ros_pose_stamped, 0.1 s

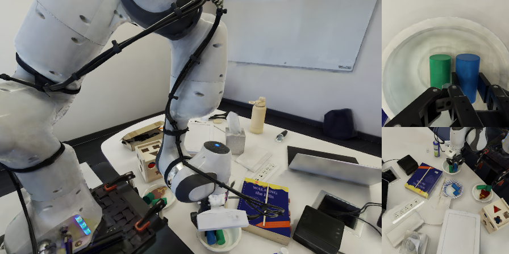R 318 -216 46, -2 1 -100, -77 63 3, 28. Camera -11 -472 650, 63 64 -44, 71 -71 -2
pose: {position: {x: 0.3177, y: -0.2165, z: 0.0458}, orientation: {x: 0.429, y: -0.903, z: -0.010, w: 0.009}}
gripper: {position: 0.0284}

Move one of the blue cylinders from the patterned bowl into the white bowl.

pose: {position: {x: 0.3174, y: -0.2192, z: 0.0468}, orientation: {x: 0.437, y: -0.900, z: -0.004, w: 0.002}}
gripper: {position: 0.0045}
